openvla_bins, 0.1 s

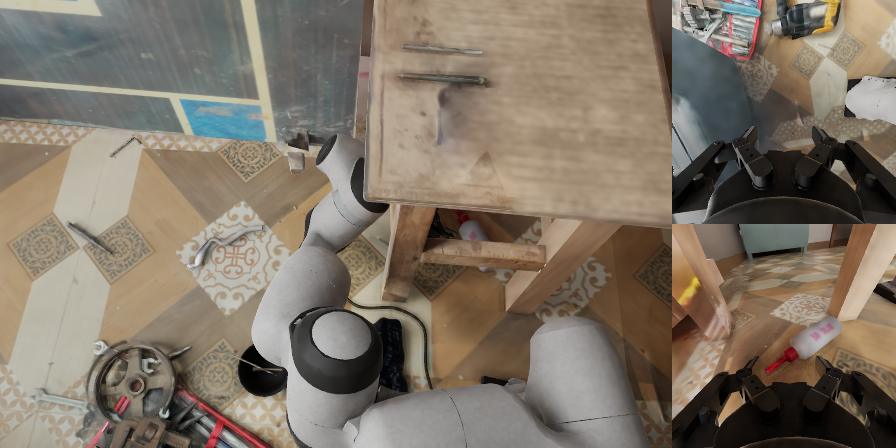R 252 -21 1128, 83 36 44, -22 92 -33, 85. L -129 680 501, -4 41 91, 96 26 -7, 85. Camera 1057, 0 -40 -92

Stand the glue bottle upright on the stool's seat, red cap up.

128 128 128 128 128 127 255 128 128 128 128 128 128 255
